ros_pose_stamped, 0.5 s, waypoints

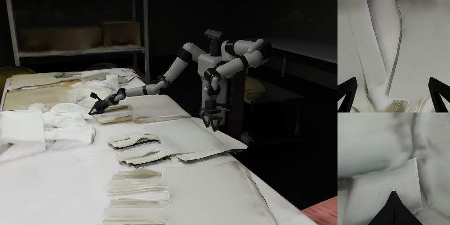R 673 -404 43, 84 -15 -52, -18 -98 0, 0. L 203 392 186, 2 17 -99, 7 98 17, 89. Camera 937 1751 820, -33 -88 -34, -94 35 0
right_pose: {position: {x: 0.6735, y: -0.4035, z: 0.0431}, orientation: {x: 0.869, y: -0.077, z: 0.487, w: 0.045}}
right_gripper: {position: 0.0000}
left_pose: {position: {x: 0.2034, y: 0.3923, z: 0.1859}, orientation: {x: 0.036, y: 0.996, z: 0.085, w: 0.006}}
left_gripper: {position: 0.0887}

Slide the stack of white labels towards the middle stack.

right_pose: {position: {x: 0.6712, y: -0.4076, z: 0.0419}, orientation: {x: 0.871, y: -0.081, z: 0.483, w: 0.048}}
left_pose: {position: {x: 0.2035, y: 0.3922, z: 0.1859}, orientation: {x: 0.035, y: 0.996, z: 0.084, w: 0.006}}
left_gripper: {position: 0.0900}
